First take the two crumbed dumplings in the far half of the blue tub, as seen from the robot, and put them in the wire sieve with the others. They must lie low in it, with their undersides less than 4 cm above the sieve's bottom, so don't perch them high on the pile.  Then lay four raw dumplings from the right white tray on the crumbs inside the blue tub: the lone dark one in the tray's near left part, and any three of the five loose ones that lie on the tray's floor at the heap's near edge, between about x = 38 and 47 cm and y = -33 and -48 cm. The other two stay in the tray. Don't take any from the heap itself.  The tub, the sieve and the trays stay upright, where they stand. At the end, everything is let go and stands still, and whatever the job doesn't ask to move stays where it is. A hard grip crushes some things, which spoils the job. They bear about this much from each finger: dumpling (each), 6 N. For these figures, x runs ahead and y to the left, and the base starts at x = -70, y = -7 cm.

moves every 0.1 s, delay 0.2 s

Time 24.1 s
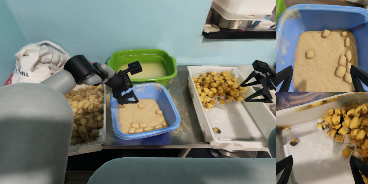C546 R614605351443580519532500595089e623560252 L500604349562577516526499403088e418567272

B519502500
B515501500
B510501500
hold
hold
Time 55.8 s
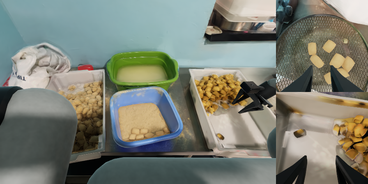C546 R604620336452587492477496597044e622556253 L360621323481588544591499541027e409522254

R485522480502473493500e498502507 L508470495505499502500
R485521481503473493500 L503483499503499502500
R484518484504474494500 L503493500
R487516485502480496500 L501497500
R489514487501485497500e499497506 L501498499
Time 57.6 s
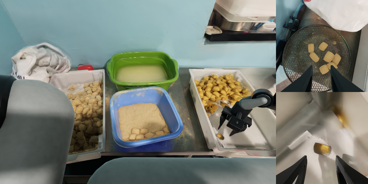C546 R594639321478594474424500565044e620560257 L364609321476583551591500542027e414508248

R499508500
R500502504
R500502502
R500503501500500500484
R500503501500500500484
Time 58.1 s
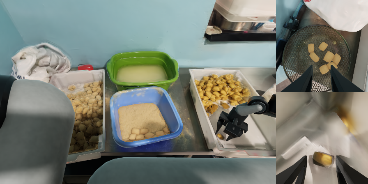C546 R593645320477594474424500565044e619562257 L364609321476583551591500542027e414508248

R500502501500500500493e500494504
R500502500e500493504
R501500501501501500495
R501500501500501500495
hold
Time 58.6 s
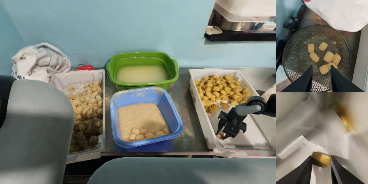C546 R593646321476594475425499566027e619562258 L364609321476583551591500542027e414508248

R501501499
hold
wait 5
R502490501
R503480502
R504468509503506502500
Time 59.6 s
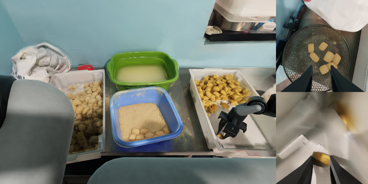C546 R593646321477594474425500566025e619560258 L364609321476583551591500542027e414508248

R503461517505512504500
R504468519506519506500
R504476521508524508500
R502480521508526509500
R502483518507526509500
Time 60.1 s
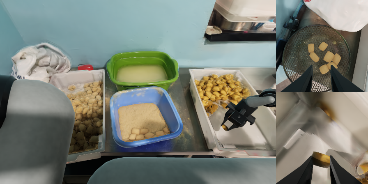C546 R595632328464593489444488582025e622547257 L364609321476583551591500542027e414508248

R501482518507525509500
R501482519507525509500
R502481521508526509500
R502478523509526508500
R502478522508525508500
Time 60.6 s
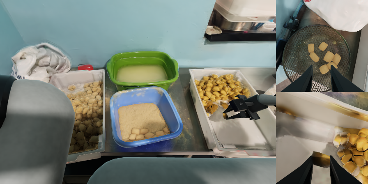C546 R596625337451585521491471595025e622533256 L364609321476583551591500542027e414508248

R501479522508524508500
R501483518507519506500
R500486513505513505500
R500490508503507503500
R500494504501503501500
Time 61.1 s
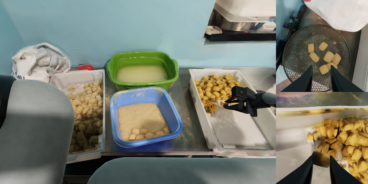C546 R597618346454575547528462588025e621526256 L364609321476583551591500542027e414508248

R499495502
R499496502
R499496502
R499496502
R499496502
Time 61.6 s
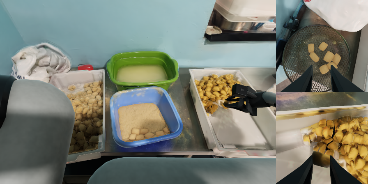C546 R597618346455575548531462587025e620525255 L364609321476583551591500542027e414508248

R500497502
R501498501
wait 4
R490494503
R481489506
R461483509498499500500
R449480511497500500500
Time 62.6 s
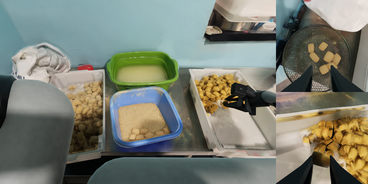C546 R593616347455575548532463587025e621526256 L364609321476583551591500542027e414508248

R432481511493499501500
R427487508488500500500
R421490504487500501500
R418490502488499502500
R418491498490498503500
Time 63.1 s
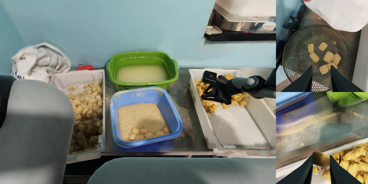C546 R564611350459584535533477592025e619537261 L364609321476583551591500542027e414508248

R416489494493497503500e469538545
R418490488495496503500e466525544
R424489490497497503500
R428494487497498503500
R426497481497497503500
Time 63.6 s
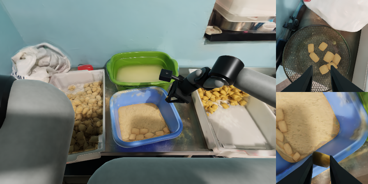C546 R526609345456588520531493595025e607562278 L364609321476583551591500542027e414508248

R432508482497496503500e455524526
R438517485498497503500e457522519
R458534490498498502500
R471543494
R486548498
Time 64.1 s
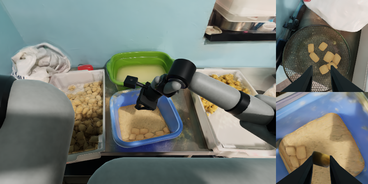C546 R495616336452587514526499597025e589574289 L364609321476583551591500542027e414508248

R489543499
R489530500
R491523499
R493511500501499501512
R495504500501499501512
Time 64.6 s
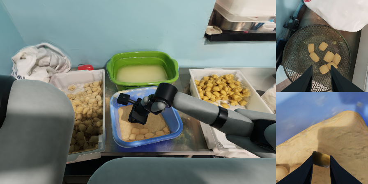C546 R492637336453587513527500596025e583581288 L364609321476583551591500542027e414508248

R497500501501500500507
R497500500
R497500500
hold
hold
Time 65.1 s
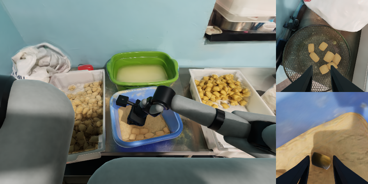C546 R490637336452587513526500596036e582582288 L364609321476583551591500542027e414508248

hold
hold
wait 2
R500489500
R501479500
R505460501
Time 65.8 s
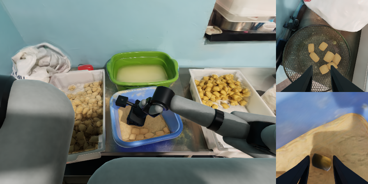C546 R490638336453587513527499596036e583581288 L364609321476583551591500542027e414508248

R509448502
R520444507
R527448505
R545462512499503499495
R557475517499504499495
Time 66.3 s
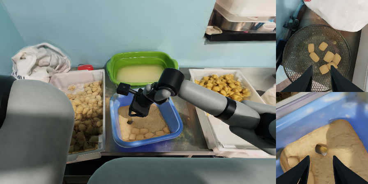C546 R496615336452587513526500597036e589573289 L364609321476583551591500542027e414508248

R567489519499505498500e546455482
R569495520499505498500e543453478
R573495523500506497500
R575497521500507497500
R572498514499506498500
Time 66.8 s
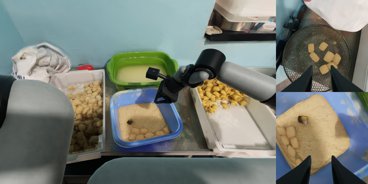C546 R527609346455588516534500594031e606556281 L364609321476583551591500542027e414508248

R572499511498505498500
R574502505497506498500
R574500503498506498500
R574501499498505498500
R574501497498505498500
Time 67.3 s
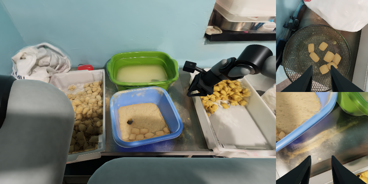C546 R562608353459589520543499590031e617541269 L364609321476583551591500542027e414508248

R570506496498505498500
R566511497499505499500
R547527501499505500500
R531539504499504500500
R508546507499501501500
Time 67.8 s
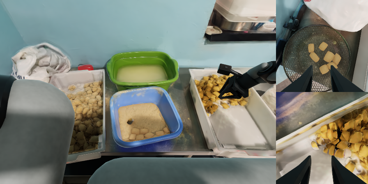C546 R597614352465591522552499586031e620536261 L364609321476583551591500542027e414508248

R496546508
R492534509500500502500
R493525507
R496509505
R498499504
